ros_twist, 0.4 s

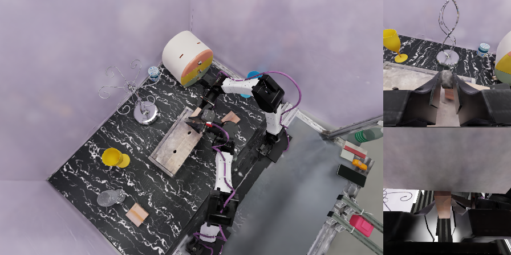R 379 -120 187, -3 100 -6, -100 -3 -2, 21. L 374 -53 240, 96 28 1, 28 -96 5, 22. Camera 207 161 1056, 16 -23 -96, -79 -62 1

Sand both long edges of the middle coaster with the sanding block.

right_twist: {linear: {x: -0.001, y: -0.001, z: 0.000}, angular: {x: 0.00, y: 0.02, z: 0.00}}
right_gripper: {position: 0.000}
left_twist: {linear: {x: 0.002, y: 0.000, z: -0.001}, angular: {x: 0.00, y: 0.00, z: 0.00}}
left_gripper: {position: 0.000}
